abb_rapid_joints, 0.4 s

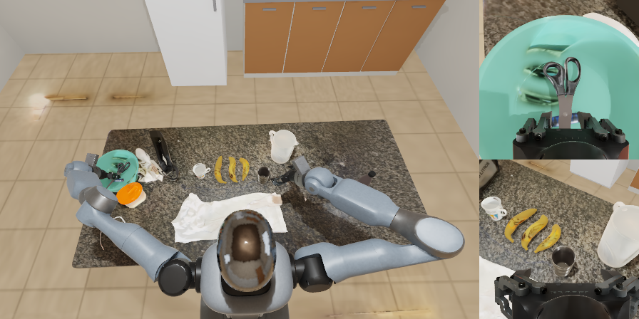R joints -73 -27 46 132 121 -33 16, 433 -181 253, 53 32 -79, 54 -84 3, 103. L joints 135 37 -36 -36 -109 20 50, 556 681 48, 37 -8 -93, -20 -98 0, 41. Camera -91 16 1280, 51 -2 -86, -4 -100 -1
T_ROB_R: MoveAbsJ [-72.7,-26.7,45.7,132.1,120.7,-33.0,16.0], vmax, fine, tool0;
T_ROB_R: g_MoveTo 103.0;
T_ROB_L: MoveAbsJ [134.6,37.2,-35.8,-36.1,-109.4,19.6,49.8], vmax, fine, tool0;
T_ROB_L: g_MoveTo 41.2;

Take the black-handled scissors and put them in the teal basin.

T_ROB_R: g_MoveTo 102.7;
T_ROB_L: MoveAbsJ [132.2,37.1,-34.9,-37.2,-108.5,20.3,49.8], vmax, fine, tool0;
T_ROB_L: g_MoveTo 90.2;
